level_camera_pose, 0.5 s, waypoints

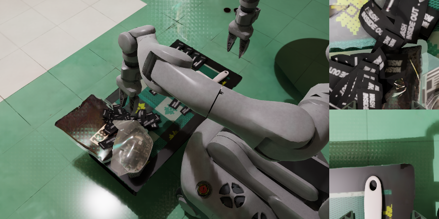R 342 992 1008, 1 100 0, 74 0 -68, 54. L -135 1016 701, -14 98 -15, 69 -1 -72, 50. Camera 1163, 1 82 57, 100 -2 0
R585748502501600500574500432054 L466754425486598485569499428050

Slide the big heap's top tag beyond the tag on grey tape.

R585748502501600500574500432055 L457752421483597483569499428051
